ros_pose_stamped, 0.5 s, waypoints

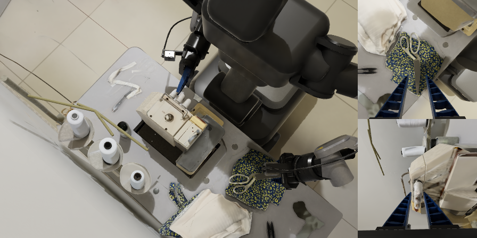R 200 -126 180, 96 29 1, 1 -1 -100, 29. L 206 325 115, 29 -31 -90, -73 -68 0, 39. Camera 533 153 1410, -20 -17 -97, -64 77 0
right_pose: {position: {x: 0.2005, y: -0.1263, z: 0.1801}, orientation: {x: -0.569, y: 0.416, z: -0.427, w: 0.566}}
right_gripper: {position: 0.0289}
left_pose: {position: {x: 0.2057, y: 0.3255, z: 0.1150}, orientation: {x: 0.895, y: -0.390, z: 0.199, w: 0.089}}
left_gripper: {position: 0.0392}

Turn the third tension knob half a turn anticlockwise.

right_pose: {position: {x: 0.2004, y: -0.1351, z: 0.1788}, orientation: {x: -0.524, y: 0.475, z: -0.376, w: 0.599}}
right_gripper: {position: 0.0286}
left_pose: {position: {x: 0.2058, y: 0.3253, z: 0.1150}, orientation: {x: 0.895, y: -0.390, z: 0.199, w: 0.089}}
left_gripper: {position: 0.0403}
